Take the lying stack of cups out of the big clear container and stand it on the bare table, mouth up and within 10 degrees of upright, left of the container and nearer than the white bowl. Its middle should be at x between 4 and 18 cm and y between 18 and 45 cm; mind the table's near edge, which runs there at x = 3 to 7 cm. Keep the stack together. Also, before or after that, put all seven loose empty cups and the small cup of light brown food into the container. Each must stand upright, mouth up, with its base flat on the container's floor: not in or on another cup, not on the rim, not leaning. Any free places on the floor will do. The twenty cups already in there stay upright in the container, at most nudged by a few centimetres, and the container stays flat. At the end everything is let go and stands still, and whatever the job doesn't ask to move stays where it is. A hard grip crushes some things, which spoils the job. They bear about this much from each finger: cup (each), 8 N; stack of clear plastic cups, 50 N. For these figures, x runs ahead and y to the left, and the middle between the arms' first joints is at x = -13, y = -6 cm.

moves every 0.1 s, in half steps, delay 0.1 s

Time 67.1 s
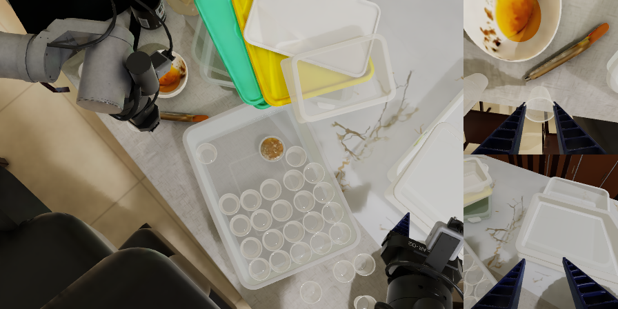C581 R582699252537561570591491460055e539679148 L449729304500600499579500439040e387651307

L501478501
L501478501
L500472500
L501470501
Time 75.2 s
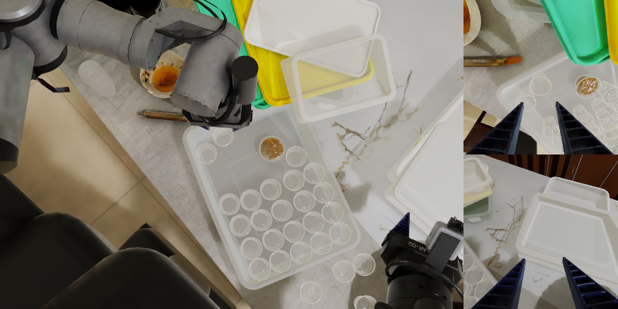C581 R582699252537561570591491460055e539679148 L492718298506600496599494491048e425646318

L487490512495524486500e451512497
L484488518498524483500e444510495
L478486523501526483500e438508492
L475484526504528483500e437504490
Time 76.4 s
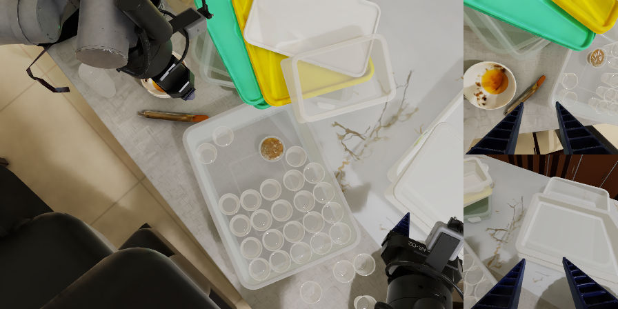C581 R582699252537561570591491460055e539679148 L474708315531595499566478429048e391644311

L465478527521534497500e460474483
L467478523521532499500e467474484
L474480519520530501500e474476486
L477482516517528501500e479478489
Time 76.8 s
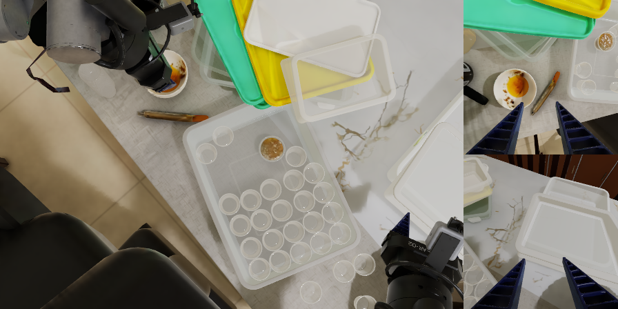C581 R582699252537561570591491460055e539679148 L468704320533594505549487414048e383640308

L481484512515524502500e482480489
L484488509513518502500e488484492
L490490507510514502500e490488495
L494494505504510502500e496492498
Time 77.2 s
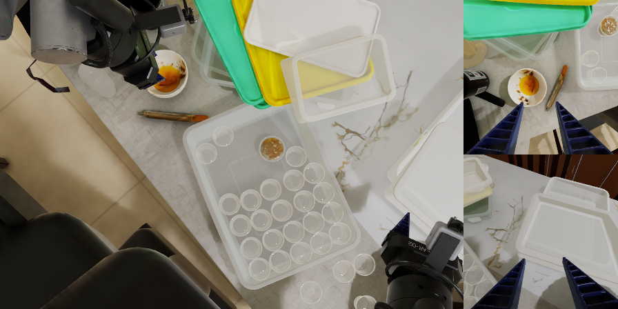C581 R582699252537561570591491460055e539679148 L463700322533594510533498406048e379636306

Le499496499
hold
hold
hold
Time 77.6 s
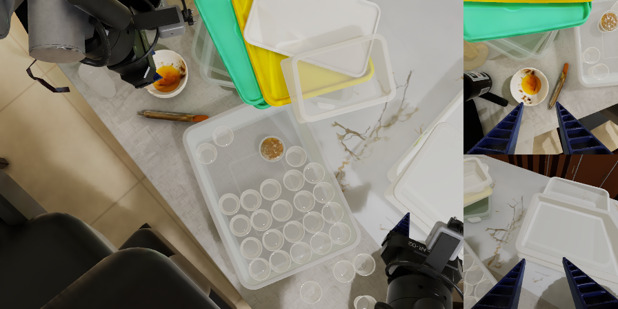C581 R582699252537561570591491460055e539679148 L463700323532594510530500405048e379635306

hold
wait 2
R491500505499496501500e506498503
R465504521497488506500e517492509
R432510538494478508500e533484518
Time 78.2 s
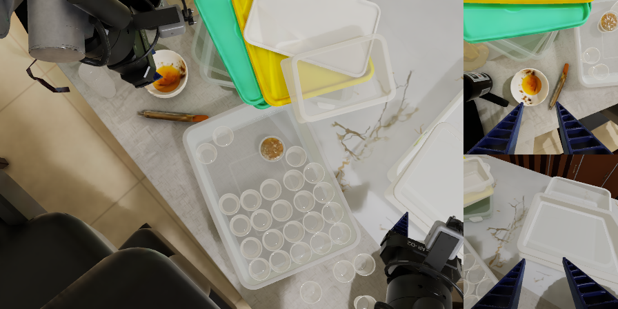C581 R580699253534562571592492462055e540678149 L463700323533594510529500404048e379635306

R400518545488470511500e544478527
R377526537480464513500e555468536
R366536517473462512500e562458541
R372546488466462510500e561450539
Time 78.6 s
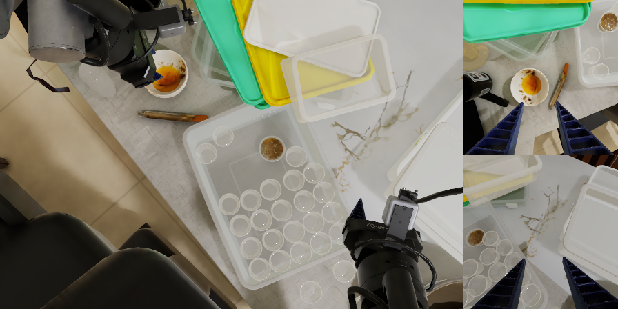C581 R559704260513572568599498483055e549673154 L463700323533594510529500404048e379635306

R384554454459464508500e558444539
R411556424452468504500e555436536
R439554398448474499500e550432533
R468546385449482495500e540432526
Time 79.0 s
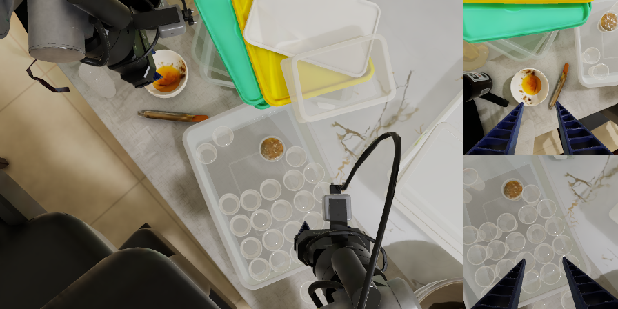C581 R537715248495590543600502507055e561661162 L463700323533594510529500404048e379635306

R489536379452490492500e533434518
R505524384456494491500e525440515
R514512400462496491500e519450512
R514506424472500493500e512464508
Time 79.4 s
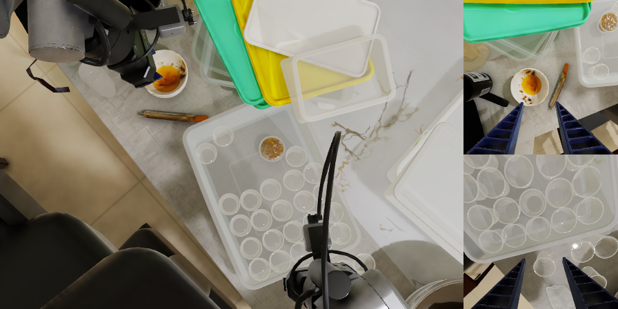C581 R535722225497599510599501513055e567648165 L463700323533594510529500404048e379635306

R510502455485500495500e507478505
R504500483493500498500e503492503
hold
hold
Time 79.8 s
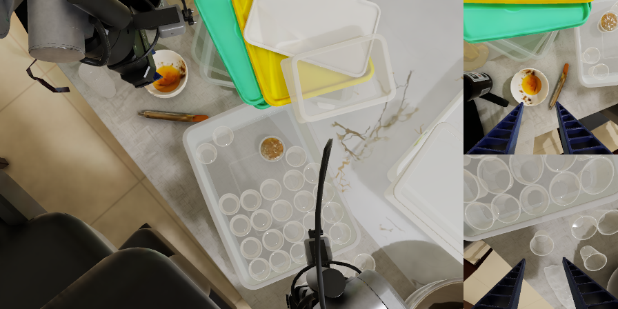C581 R537722217500600500599500513055e568644166 L463700323533594510529500404048e379635306

hold
hold
R497530500
R496560501
R490548495
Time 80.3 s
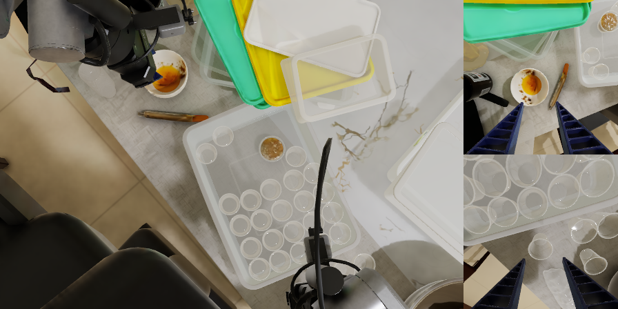C581 R537726217501600501599499513055e568646166 L463700323533594510529500404048e379635306

R495536494499500501495
R499540499500500500495
R496528496499500501495
R497510497499500501495
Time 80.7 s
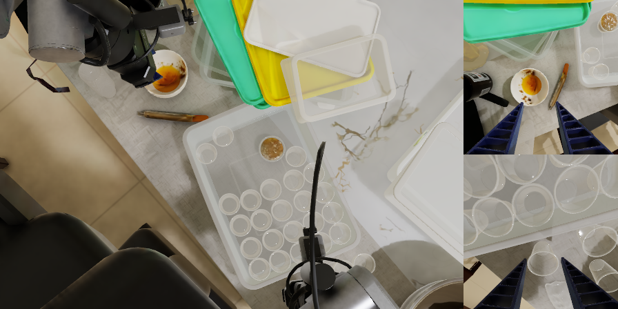C581 R537734217500600500599500513051e566651166 L463700323533594510529500404048e379635306

R500502500500500500495
R499500499500500500495
R499500499500500500495
R499500499500500500495
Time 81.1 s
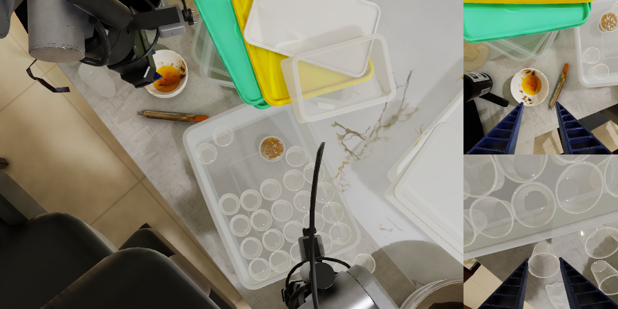C581 R537735217500600500599500513044e566651166 L463700323533594510529500404048e379635306

R499500499500500500495
R500500500500500500495
R500500500500500500495
R500500500500500500495
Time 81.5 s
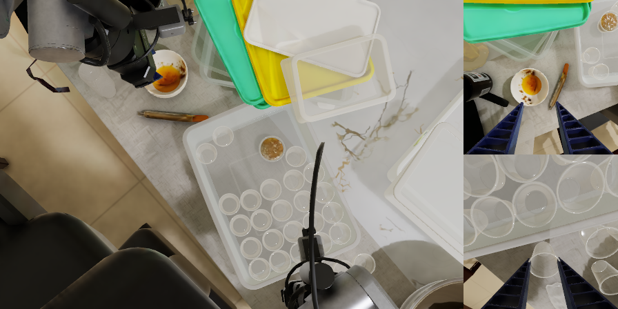C581 R536735217500600500599500513040e566651166 L463700323533594510529500404048e379635306

R500500500500500500495
R500484500500500500508
R500468500
R504436504
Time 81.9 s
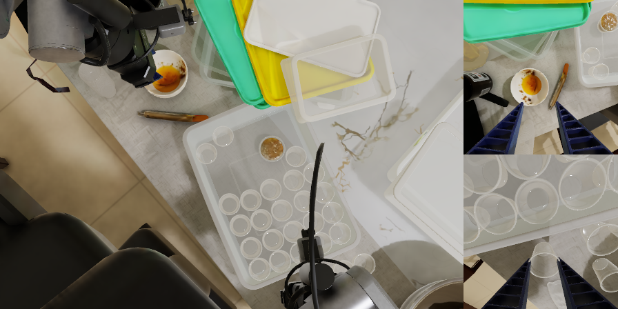C581 R536733216500600499599501513040e567650167 L463700323533594510529500404048e379635306

R503414506
R494422535e517456542
R483442559e513472573
R479452568
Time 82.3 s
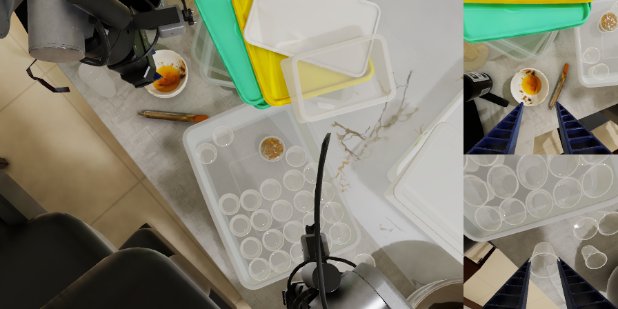C581 R534719220499600499599501512040e569643171 L463700323533594510529500404048e379635306

R477452567
R488470543
R499488517e504480516
Re504482502
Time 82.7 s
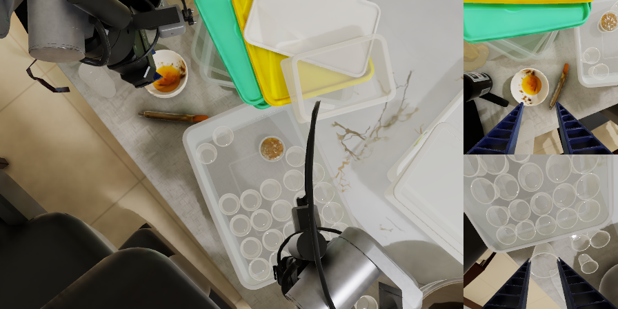C581 R531712229500600500599500513040e569642184 L463700323533594510529500404048e379635306

hold
hold
hold
R498500507e500500506
R492502521500498503500e498502518
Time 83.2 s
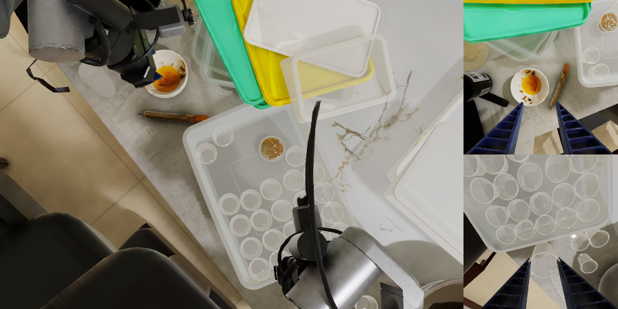C581 R531712230500600500599500513040e570640185 L463700323533594510529500404048e379635306

R484508539498494507500e494504535
R478512556498490510500e489506551
R472516570498488510500e485506566
R466518581498488510500e477504578
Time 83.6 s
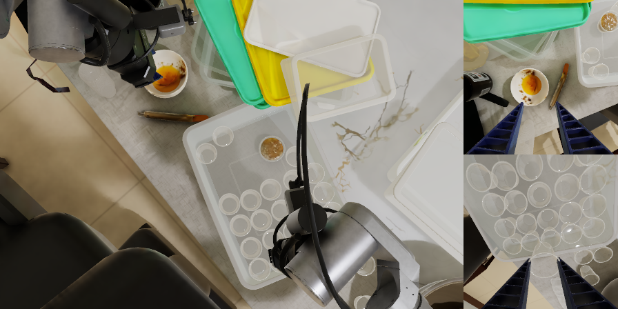C581 R527713238495600499598505518040e568641193 L463700323533594510529500404048e379635306

R461518588497486508500e467500588
R459520592497484508500e458496593
R458520596497482506500e449490596
R461520596499482501500e441486595
